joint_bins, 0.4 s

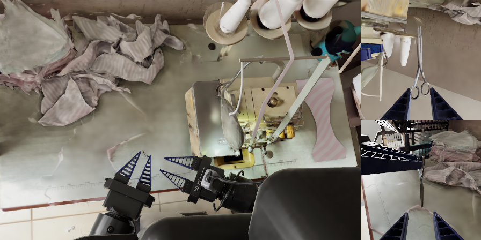R joints 11 -40 48 -118 69 -15 -16, 184 55 134, 39 91 -17, 92 -39 0, 32. L joints 33 49 -51 -122 51 -40 -53, 202 114 173, 89 -42 -17, 40 90 -15, 25. Camera 142 196 1012, 18 -20 -96, -3 -98 20

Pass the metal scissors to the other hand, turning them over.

126 128 129 128 129 129 130 76 128 126 125 128 128 127 124 47
